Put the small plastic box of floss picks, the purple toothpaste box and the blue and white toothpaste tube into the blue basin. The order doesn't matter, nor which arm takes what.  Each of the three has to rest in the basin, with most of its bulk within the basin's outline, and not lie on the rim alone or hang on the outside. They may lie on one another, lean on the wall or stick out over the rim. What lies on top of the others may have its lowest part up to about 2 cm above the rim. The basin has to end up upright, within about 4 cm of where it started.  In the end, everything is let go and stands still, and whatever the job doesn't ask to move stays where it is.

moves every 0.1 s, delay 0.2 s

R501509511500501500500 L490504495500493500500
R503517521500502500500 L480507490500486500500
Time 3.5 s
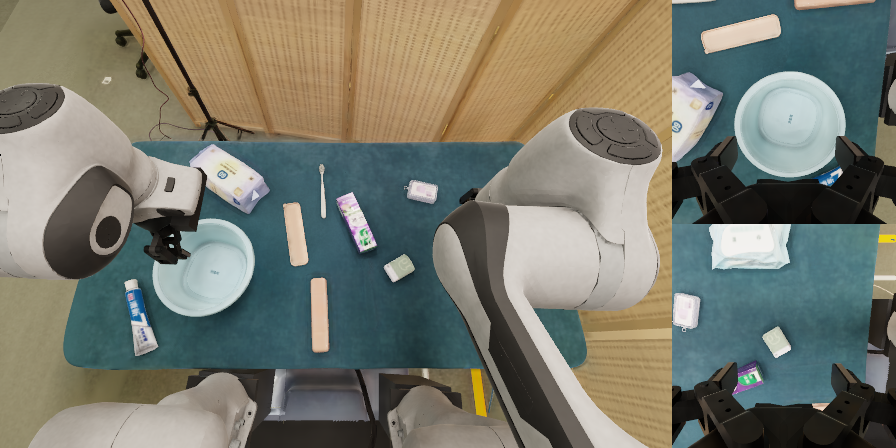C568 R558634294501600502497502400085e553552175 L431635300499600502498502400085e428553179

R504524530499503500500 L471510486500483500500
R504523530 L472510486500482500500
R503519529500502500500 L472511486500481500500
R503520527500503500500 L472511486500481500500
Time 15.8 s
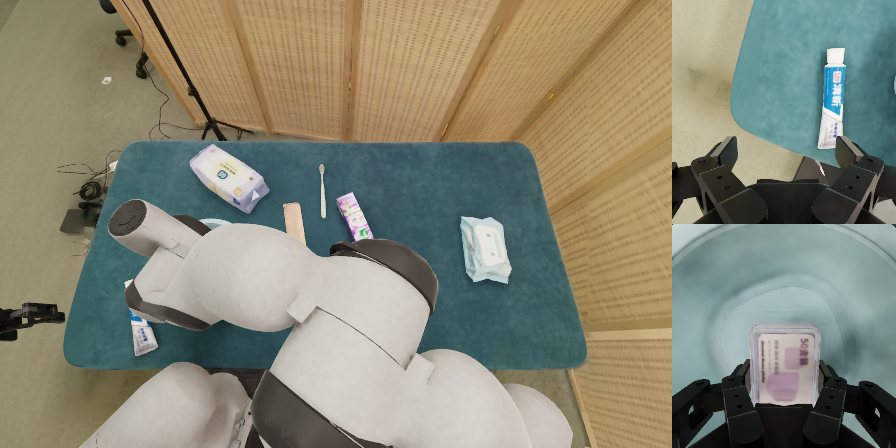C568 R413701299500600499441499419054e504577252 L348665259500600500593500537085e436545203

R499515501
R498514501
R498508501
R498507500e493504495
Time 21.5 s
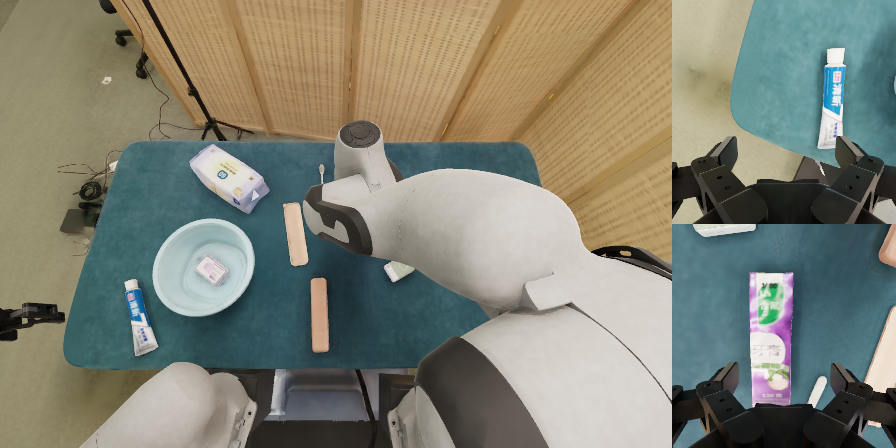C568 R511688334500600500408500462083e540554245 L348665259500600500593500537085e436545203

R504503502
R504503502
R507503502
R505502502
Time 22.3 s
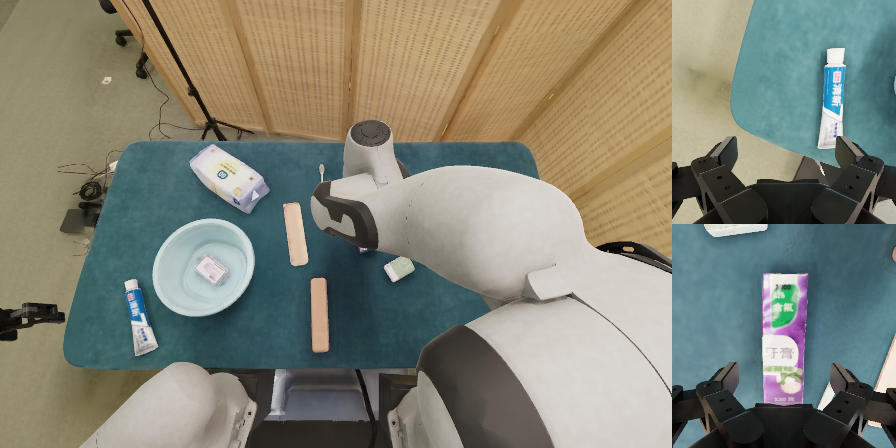C568 R514689335500600500407500462083e540555248 L348665259500600500593500537085e436545203

hold
R501513500
R502526500
R502534501
R501531501
R499520501
R499517500
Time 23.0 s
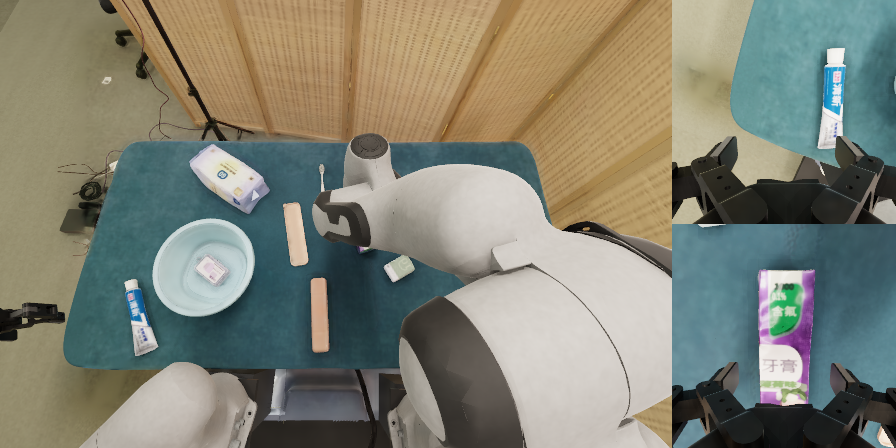C568 R515701335500600500407500462083e538558253 L348665259500600500593500537085e436545203

R500514501
R500513501
R500510501
R500509500
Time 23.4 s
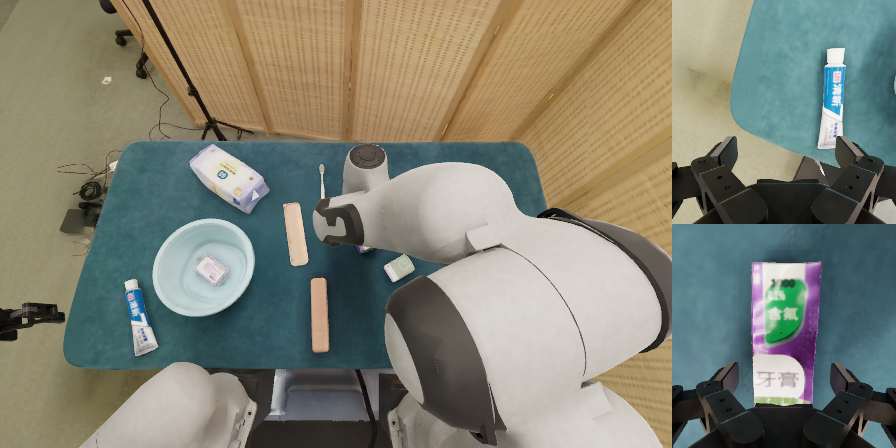C568 R515707335500600500407500462083e537562257 L348665259500600500593500537085e436545203

R500506500500501500460
R500502501500501500460
R499499501500500500460
R500499500500500500460
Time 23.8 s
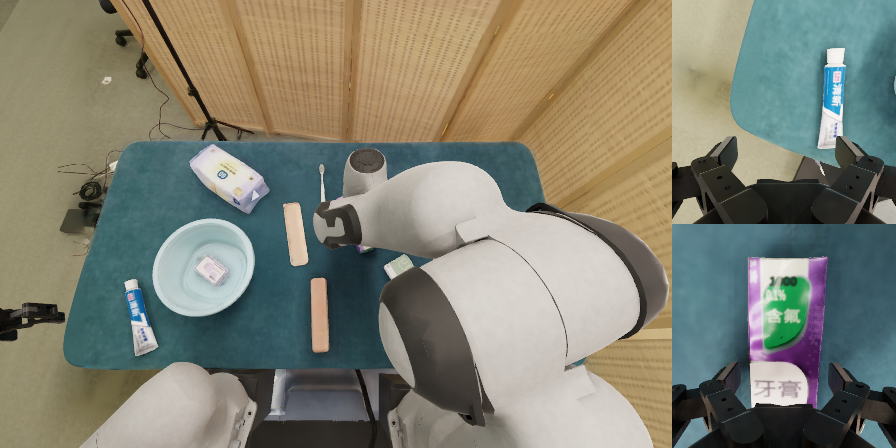C568 R515710335500600500407500463071e536563259 L348665259500600500593500537085e436545203

R500495499500500499460
R501491499500500499460
R501476499500500499460
R501463499500500500460
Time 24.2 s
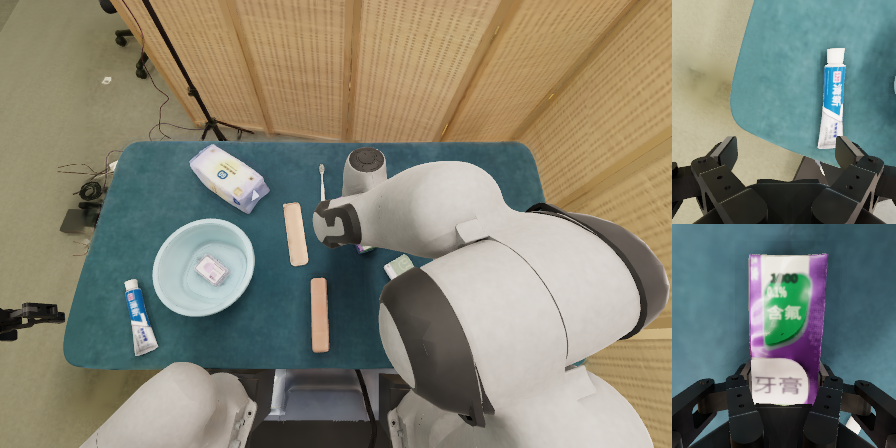C568 R514709335500600500407500463049e537562257 L348665259500600500593500537085e436545203

R501472498500500500460
R501491498
R501506498
R500503501
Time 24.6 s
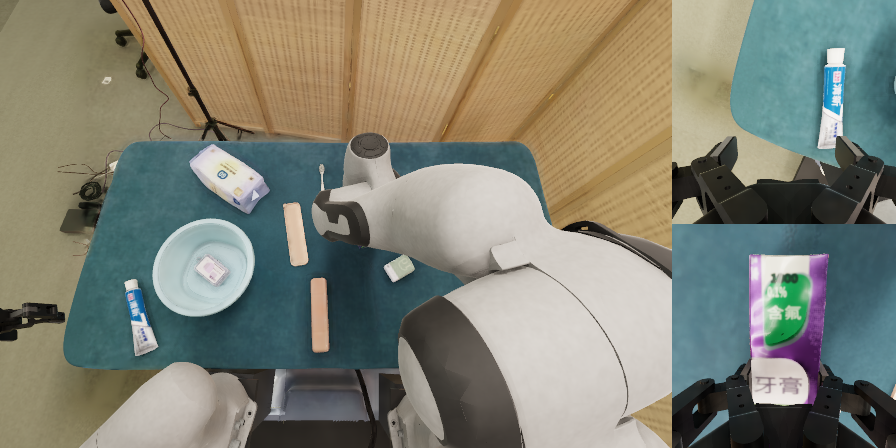C568 R514699335500600500407500463049e538558252 L348665259500600500593500537085e436545203

R500496501
R500497500
hold
hold
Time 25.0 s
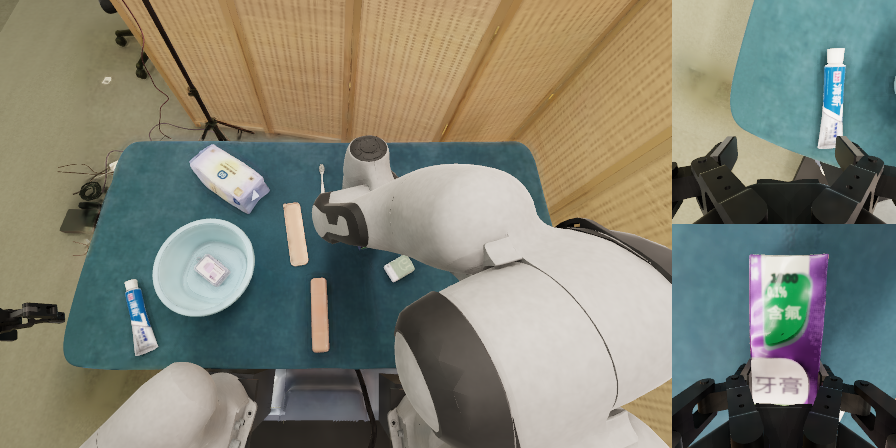C568 R514699335500600500407500463049e538558253 L348665259500600500593500537085e436545203

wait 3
R500483501
R500466501
R493452497499497500490
R485452493499495500490
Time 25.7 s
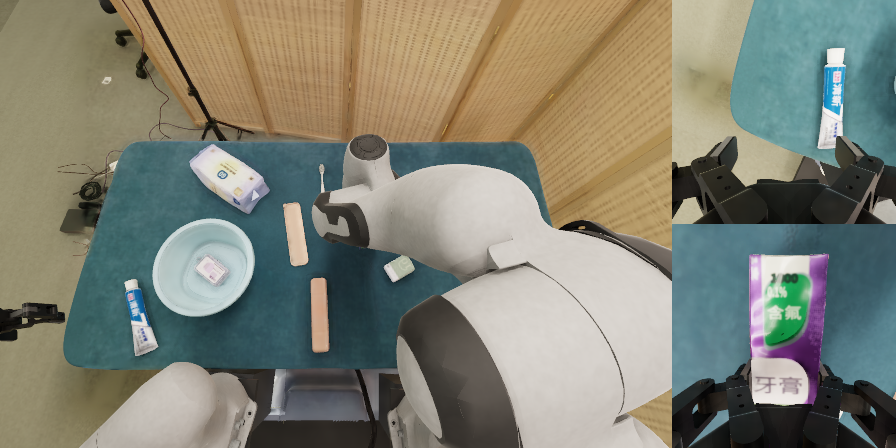C568 R514696335500600501407500463049e539557251 L348665259500600500593500537085e436545203

R475471490499495500490
R472484489499496500490
R470496489499496499490
R469498490500496500490
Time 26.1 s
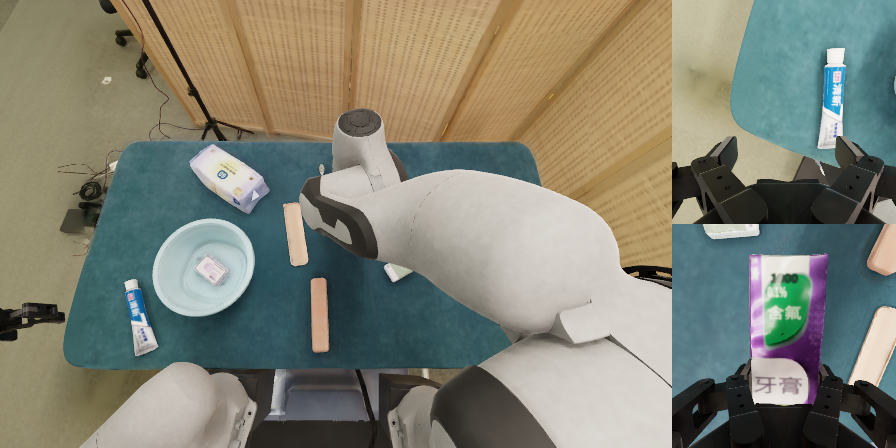C568 R506679332500600500410500457049e541551241 L348665259500600500593500537085e436545203

R468499489500495500490
R468500489500495500490
R468501490500496500490
R467501491500496500490
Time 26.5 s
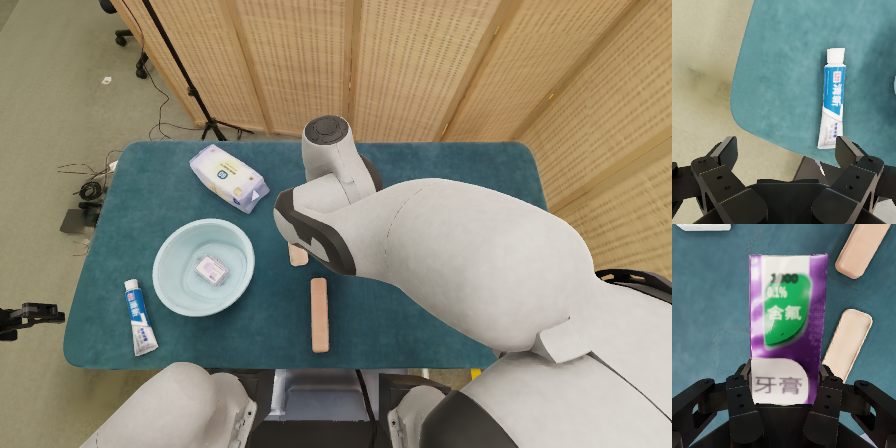C568 R493679327500600500413500450049e538551239 L348665259500600500593500537085e436545203

R468501490499495500490
R468500490499495500490
R468500490500496500490
R468500490500496500490
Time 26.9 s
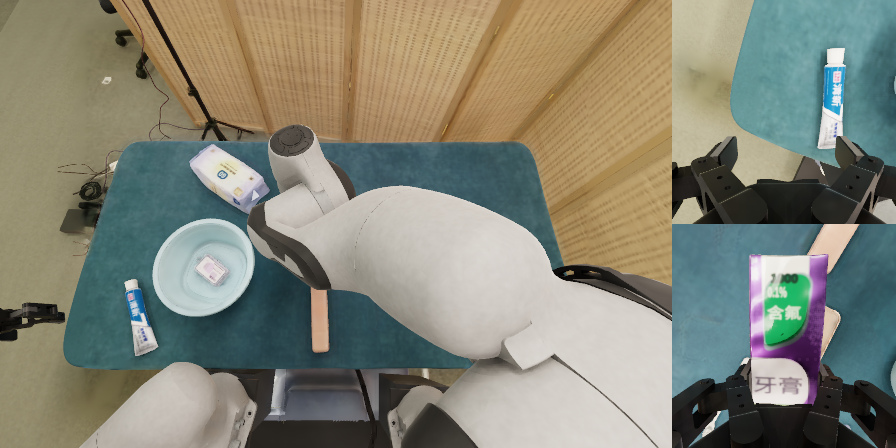C568 R479679323500600500417500444049e535552240 L348665259500600500593500537085e436545203

R468501489500496499490
R467500490499496499490
R467500490499495500490
R468500490499495500490
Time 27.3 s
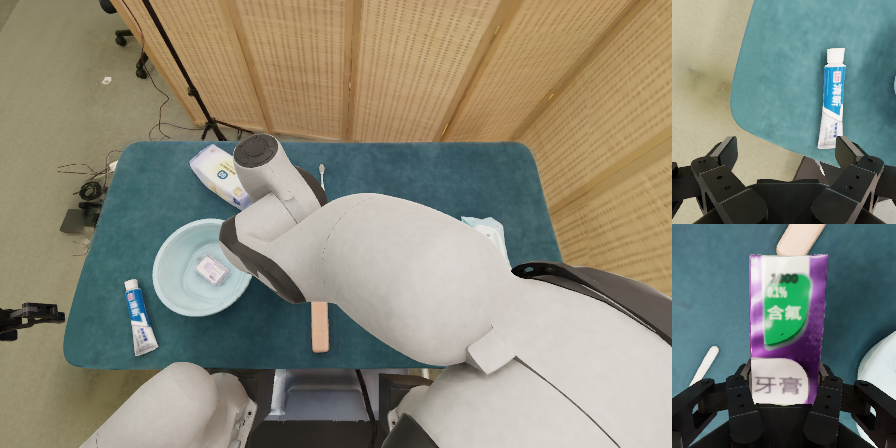C568 R466679318500600500421501439049e531554240 L348665259500600500593500537085e436545203

R469501490500496500490
R468501490500496500490
R466500490500495500490
R468500490499495500490
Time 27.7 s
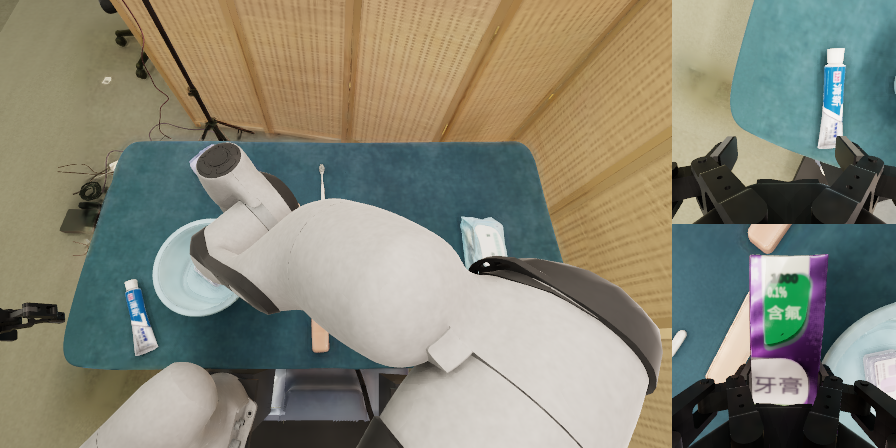C568 R453679313500600501425500434049e526556242 L348665259500600500593500537085e436545203

R468500490499496499490
R468501490500496499490
R467501490500496500490
R467500489500496500490
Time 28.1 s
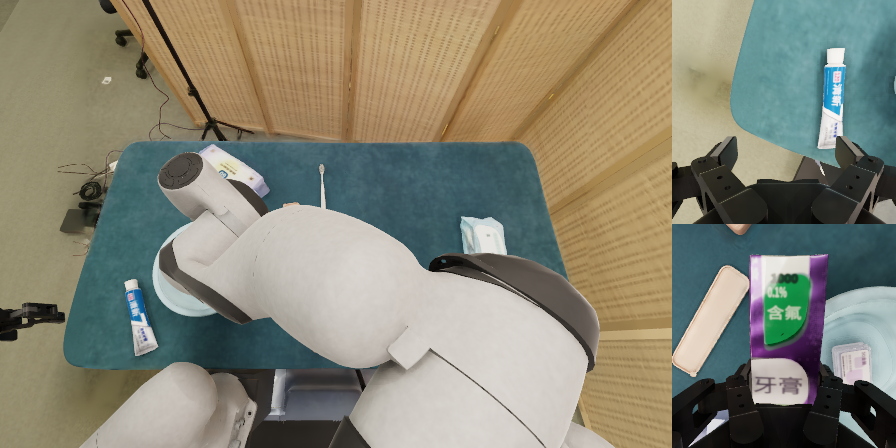C568 R439679309500600500430501429049e521559243 L348665259500600500593500537085e436545203

R468500490499495500490
R467500490499495500490
R467503490499496500490
R468505490500496499490
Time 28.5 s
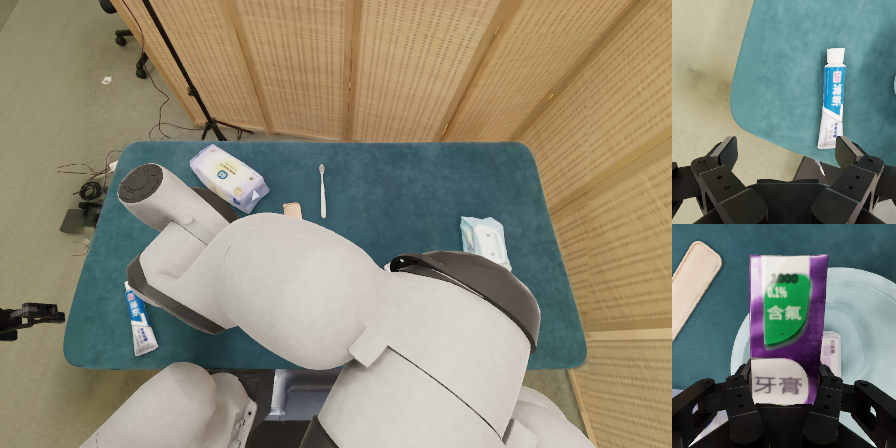C568 R426679304500600500435500424049e514563244 L348665259500600500593500537085e436545203

R472514492500495499490
R476521493499495500490
R487529497
R493527500
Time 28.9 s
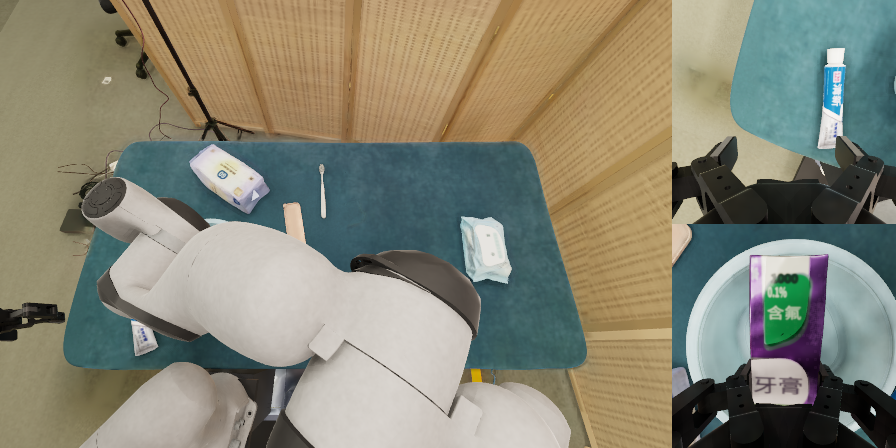C568 R415684300501600500440500420049e508569246 L348665259500600500593500537085e436545203

R498517500
R498512501
R499512501
R499514501
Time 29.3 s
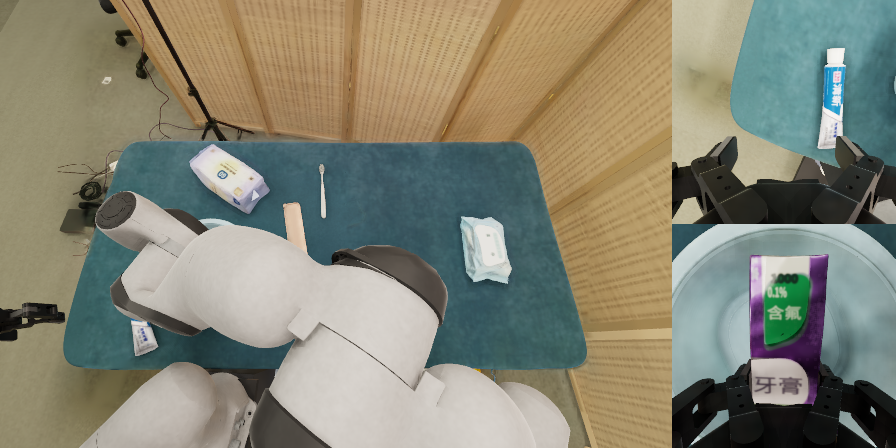C568 R413692299500600500441500420049e504574248 L348665259500600500593500537085e436545203

R498513500
R498507501
R499506501
R499505501
